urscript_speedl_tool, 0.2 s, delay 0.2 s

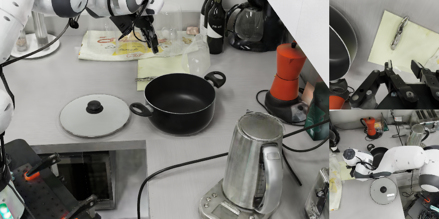R -41 761 1402, 25 96 13, -39 -2 92, 45. Camera 911, 0 60 80, 100 0 0

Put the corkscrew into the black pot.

speedl(in_tool([0.000, 0.000, 0.000, 0.00, 0.00, 0.00]), a=5)
rq_move(124)
